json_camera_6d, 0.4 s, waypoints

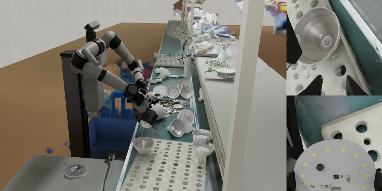R 21 142 1592, 13 58 80, 83 38 -41, 76. L -15 141 1659, -10 88 -46, -72 25 64, 24. Camera 879, 0 -94 -34
{"right": {"position": [0.021, 0.142, 1.592], "rotation": [0.546, -0.718, 0.432, 0.827, 0.379, -0.415], "gripper": 0.076}, "left": {"position": [-0.015, 0.141, 1.659], "rotation": [-0.683, -0.399, -0.612, -0.724, 0.254, 0.641], "gripper": 0.024}}

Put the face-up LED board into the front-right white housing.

{"right": {"position": [0.003, 0.205, 1.562], "rotation": [0.548, -0.462, 0.698, 0.833, 0.225, -0.505], "gripper": 0.071}, "left": {"position": [-0.051, 0.184, 1.636], "rotation": [-0.722, -0.187, -0.667, -0.687, 0.075, 0.723], "gripper": 0.025}}
